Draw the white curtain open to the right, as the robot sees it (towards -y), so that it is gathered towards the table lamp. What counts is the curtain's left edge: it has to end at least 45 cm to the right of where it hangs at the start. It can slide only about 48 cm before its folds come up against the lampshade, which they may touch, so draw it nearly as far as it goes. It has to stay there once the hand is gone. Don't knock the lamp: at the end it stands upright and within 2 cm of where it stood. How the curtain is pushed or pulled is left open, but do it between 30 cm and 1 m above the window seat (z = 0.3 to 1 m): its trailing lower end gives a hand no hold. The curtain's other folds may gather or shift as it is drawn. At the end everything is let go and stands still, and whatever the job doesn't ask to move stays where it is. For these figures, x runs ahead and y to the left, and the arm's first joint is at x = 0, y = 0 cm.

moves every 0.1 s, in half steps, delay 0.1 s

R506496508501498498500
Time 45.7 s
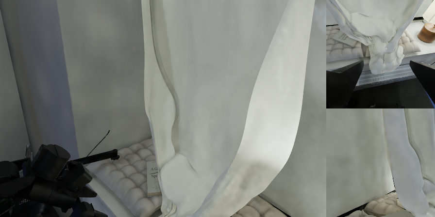C525 R466644399568563537548501412087

R520488530503496492500
R537474559504492487500
R554464592509486480500
R562456619511484474500
R559454648514482471500
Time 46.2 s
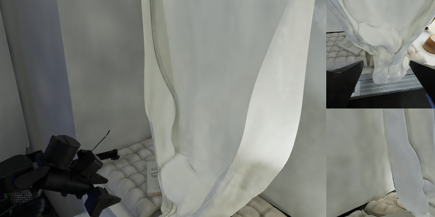C525 R476639417571552547555499417087

R549454670519480468500
R534458684521478467500
R514464692523478468500
R493472694526478471500
R476480682527480475500
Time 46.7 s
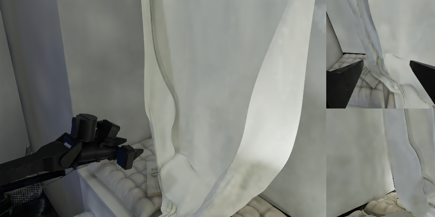C525 R483631458571525565568497427087

R460488666526482479500
R451492642525484481500
R450498612521486486500
R458500581516490490500
R474500546510496495500
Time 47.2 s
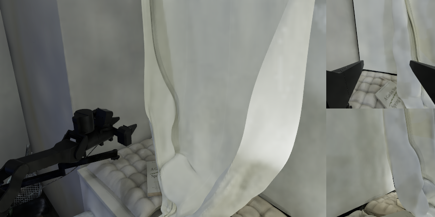C525 R472631495563500578578499437087

R488498517
hold
hold
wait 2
R513498498
R525498496501504498500
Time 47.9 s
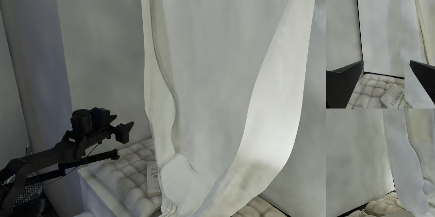C525 R471631499562497578578500438087

R530498493
R530500493501504498500
R527498494
R530500493503504499500
R528500490501504498500
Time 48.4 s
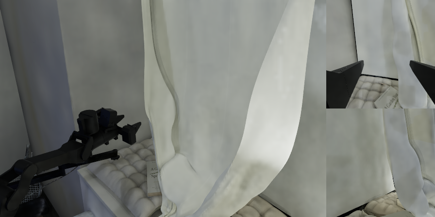C525 R478630497565495576576500435087

R528502490500504500500
R525498487500504500500
R524500485503504499500
R527502483501504498500
R526502485500504500500
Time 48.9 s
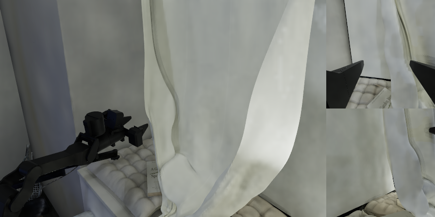C525 R485630493568494573573499432087

R522500484500504500500
R519500481501504498500
R520504479501504498500
R520500477
R520498477502504501500
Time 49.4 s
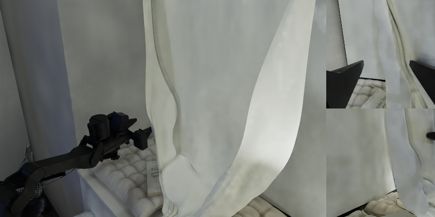C525 R490631489570493571571499430087

R520498477503506499500
R522502478
R520500477501504498500
R523500476500504500500
R522500478500506500500
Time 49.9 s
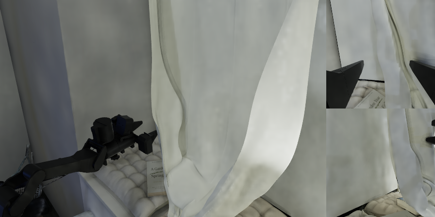C525 R495631483572492569569500427087

R520500477
R520502479501504498500
R520500479
R518498478501504498500
R520500477501504498500
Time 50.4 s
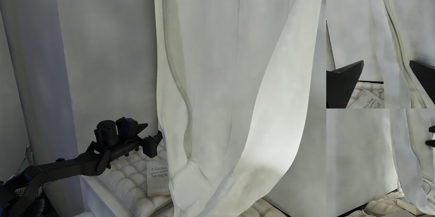C525 R500631478575491566566499425087

R520498477503506499500
R520498477
R520498477500504500500
R523500476500504500500
R520500479501504498500
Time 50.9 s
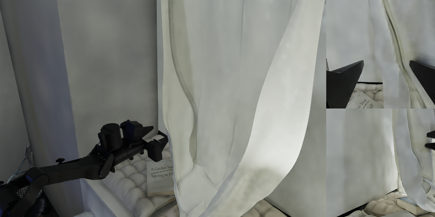C525 R506630472577490563563499422087

R520502479501504498500
R520500479501504498500
R522500478500506500500
R520500477
R520500477503504499500
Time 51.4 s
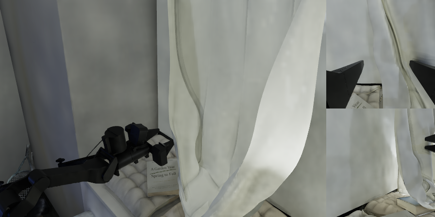C525 R510630468579489560561499420087

R523502476503504499500
R522500478501504498500
R519502481500504500500
R520502479500504500500
R520500479501504498500
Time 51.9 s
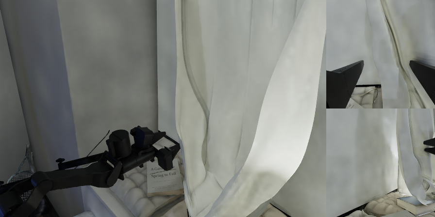C525 R515630462581488557557500418087

R523500476501506498500
R522500478
R520498477501504498500
R520502479501504498500
R523502476500506500500
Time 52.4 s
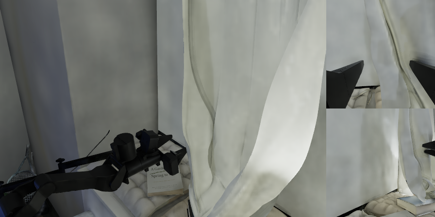C525 R521630456583486554554500416087

R520502477
R520500479501504498500
R520500479
R521500480503504499500
R522500478
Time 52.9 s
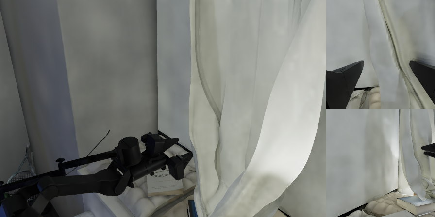C525 R526630451585485551551500414087

R520502477500504500500
R520500477501506498500
R520500477
R520500477501504498500
R520500477500504500500
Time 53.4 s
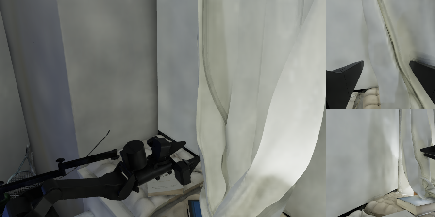C525 R530630446586484548548500412087

R520500479500504500500
R521498475501504498500
R521502475501504498500
R520502477501504498500
R520500477501504498500
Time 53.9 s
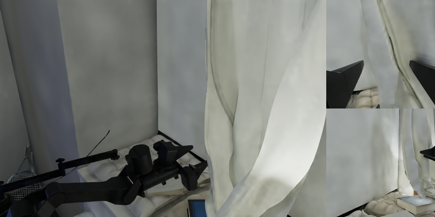C525 R536630439588483544545500411087

R520498477500504500500
R520500479500504500500
R520500477501504498500
R521502475501504498500
R521502475500504500500
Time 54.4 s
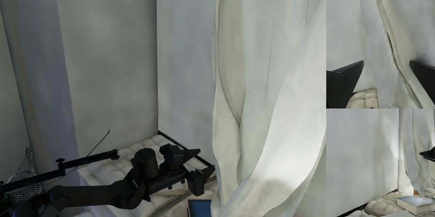C525 R541630434589482541542500409087

R520500477500504500500
R518498477501504498500
R518502477501504498500
R521500475501504498500
R521500475501504498500
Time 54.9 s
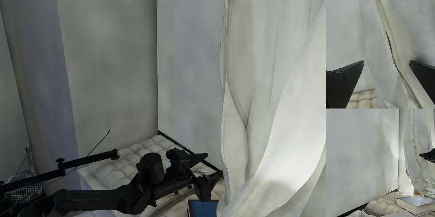C525 R546630428590481538539499408087

R518498477501504498500
R518500478
R520500477502504501500
R521502473502506501500
R519500475
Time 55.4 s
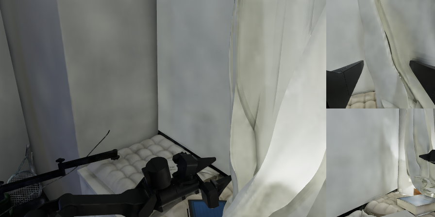C525 R551630422591480535536500407087

R521500475501504498500
R521500475
R518498477501504498500
R518500477
R518500477501504498500
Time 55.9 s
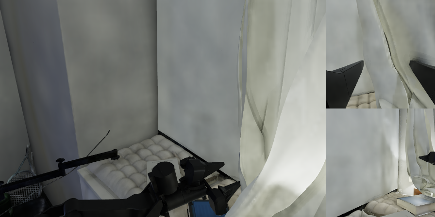C525 R555630417592479532533500406087

R519500475
R518502477
R520502473500504500500
R517500474500506500500
R516502476
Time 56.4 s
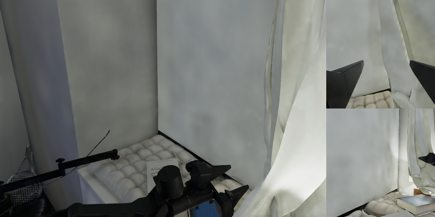C525 R559631413593478531532501405087

R513502479
R513500479501504498500
R513502479
R513502479
R511502480
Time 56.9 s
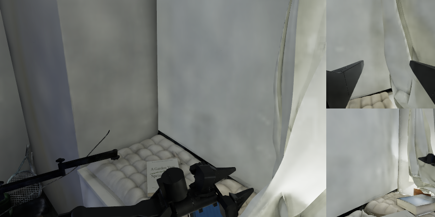C525 R561630411593477529530501405087

R510502482
R508502482500504500500
R506500481
R506502481
R509504480
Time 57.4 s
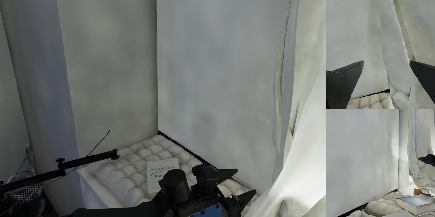C525 R562630409593477529530501405087

R508502477498504499500
R507500479
R507504479500504500500
R507500479
R507504479499504502500
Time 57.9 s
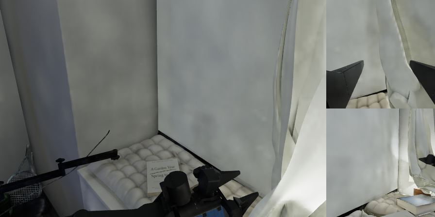C525 R563631407593477528529500404087

R506502481
R505502485
R504500487
R504502487
R504502489
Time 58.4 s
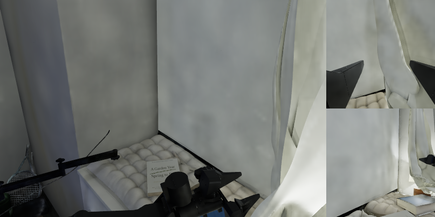C525 R564631406593477528529500404087

R504502489
R504502489
R504502489
R504502489
R504502489
R504502489
R504502489
R504502489
R504502489
R496502499500504500500
R487502506
R482502511500506500500
R485500508
R484500503499506502500
R482500503499506502500
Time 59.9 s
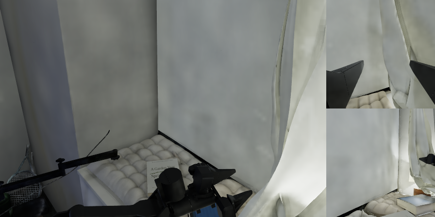C525 R559631410594478526526500404087

R479500506499506502500
R481498506499506502500
R476496509499504502500
R472496508499504502500
R471494505499506502500
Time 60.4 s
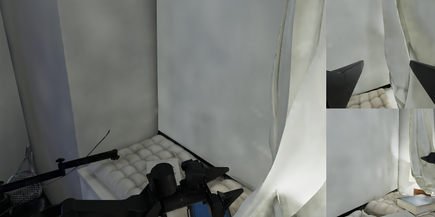C525 R554630410596480521521500402087

R477496505499506502500
R477492501499506502500
R477492494499506504500
R475490494499506504500
R477492494
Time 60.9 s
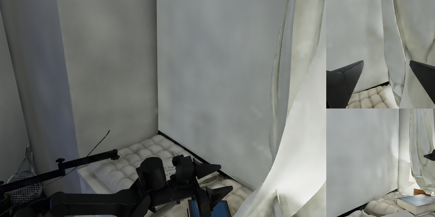C525 R548628410597482515516500401087

R477488492501506503500
R478484489501508504500
R479482487499508504500
R482486490499506504500
R485484489499506504500
